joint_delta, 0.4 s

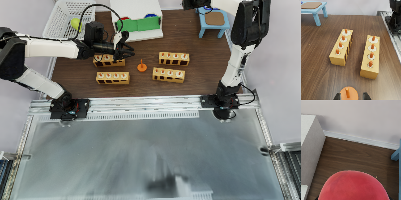R joints 14 111 90 -18 0 1, 537 -263 190, 76 19 -62, 25 -97 0, 63. L joints -44 83 40 15 36 18, 219 57 163, 11 -92 -37, -99 -12 -1, 23. Camera -291 -23 746, 39 -1 -92, -3 -100 0

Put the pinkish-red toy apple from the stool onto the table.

R562454443522496498460 L541374428435498498501
